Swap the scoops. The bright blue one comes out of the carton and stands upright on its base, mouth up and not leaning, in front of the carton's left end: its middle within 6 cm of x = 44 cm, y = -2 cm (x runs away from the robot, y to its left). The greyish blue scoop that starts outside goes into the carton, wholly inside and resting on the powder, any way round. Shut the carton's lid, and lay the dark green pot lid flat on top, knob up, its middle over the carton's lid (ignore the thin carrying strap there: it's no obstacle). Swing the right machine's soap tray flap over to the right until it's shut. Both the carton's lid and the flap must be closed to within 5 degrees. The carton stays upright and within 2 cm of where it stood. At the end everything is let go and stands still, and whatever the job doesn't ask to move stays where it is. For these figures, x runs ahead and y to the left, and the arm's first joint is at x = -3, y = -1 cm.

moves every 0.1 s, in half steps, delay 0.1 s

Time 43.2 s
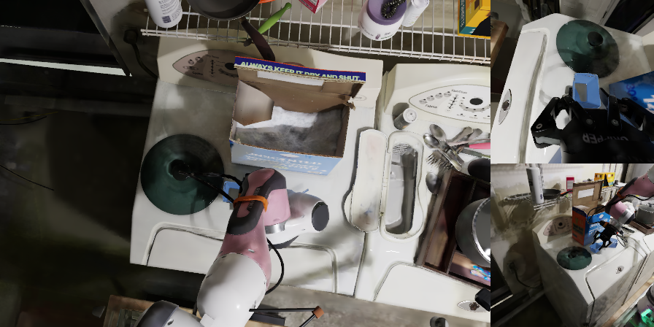C577 R496844306443578526513477596074e482710217

R497498502500500500514
R500494503501502502505
R501492504
R501492502
R501492502
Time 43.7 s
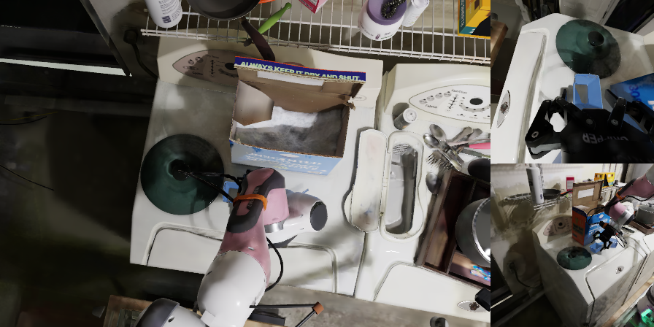C577 R495844306443577526513477596088e482711217

R503492500
R502492499
R502494499
R500494497
R500496497
R500496497
R500498497
R498498497
R498498497
R498498497
R498498497
R498498497
R498500497
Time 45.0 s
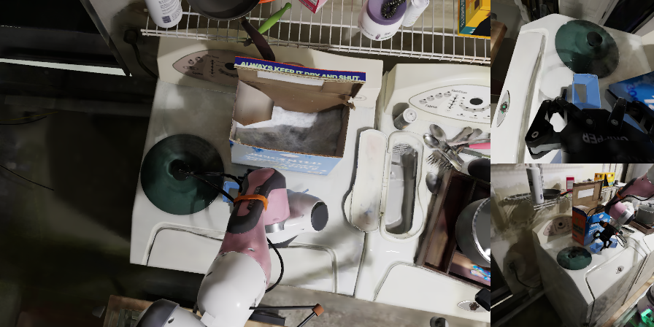C577 R496843306443577527514476596088e482711217

hold
hold
R507468495499498498500
R514436492
R528408485500492483500
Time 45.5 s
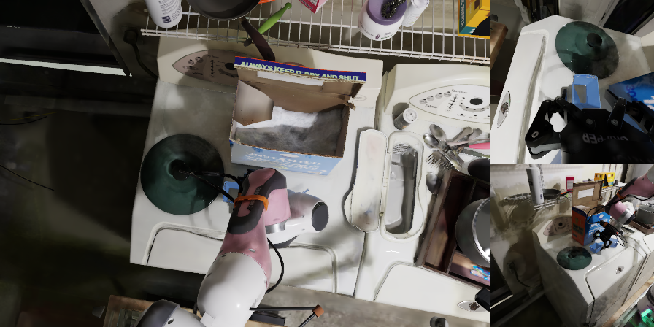C577 R496842306442577527513476596088e481710215

R540392481500488468500
R544404479501482457500
R540424477502480452500
R542452473502480447500
R547476474502480444500
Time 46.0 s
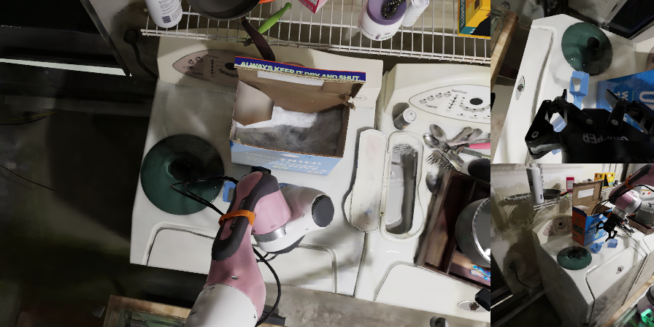C577 R503825303454586523499473596088e476706202

R556490475504480443500
R565496474504480443500
R573502472504478443500
R578502471504478443500
R578504471505478442500
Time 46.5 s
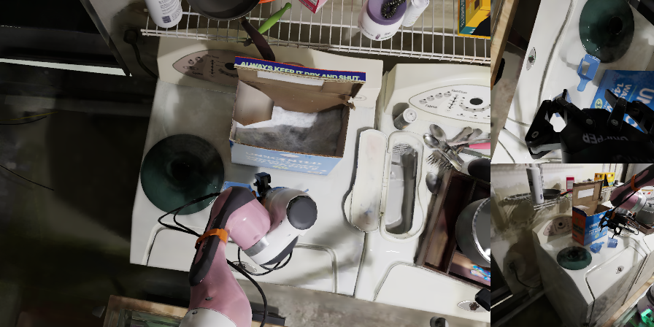C577 R515823297484597519475477594088e471705192

R575502474508478445500
R554500483507484458500
R547498486506484464500
R543496491506484467500
R543496494506484467500
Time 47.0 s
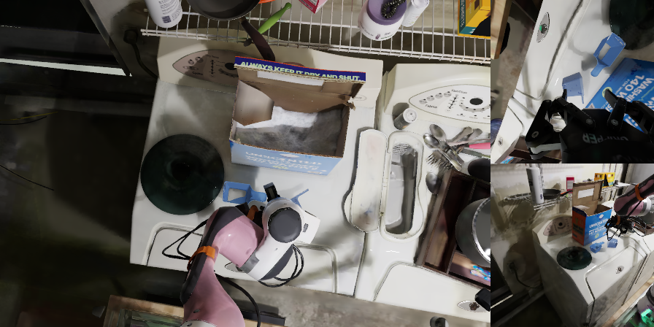C577 R526824292504598520462483591088e468705188

R537498496505486469500
R523496501505488477500
R518496504505490479500
R517494507504490482500
R519494506504492482500
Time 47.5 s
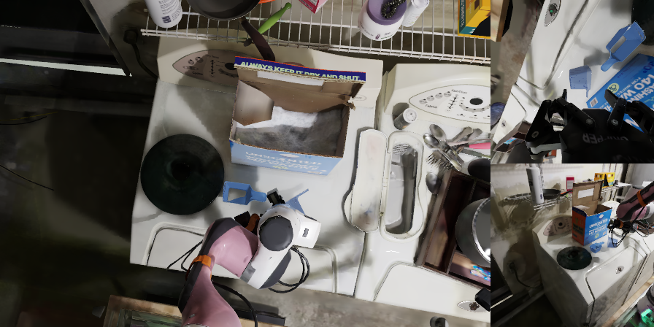C577 R531824289514597522455487588088e466705187

R522494507506492481500
R522494507505492479500
R517494507504492482500
R510494510505494487500
R504494512505494489500
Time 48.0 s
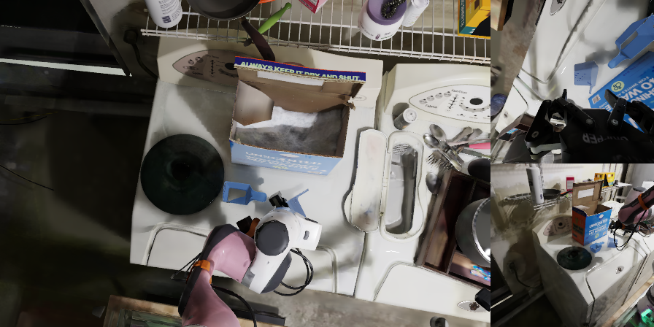C577 R535824287521595522451490587088e465705187

R500492514504496492500
R500492514504496492500
R500492517504496492500
R502492516504496492500
R499494513504496495500
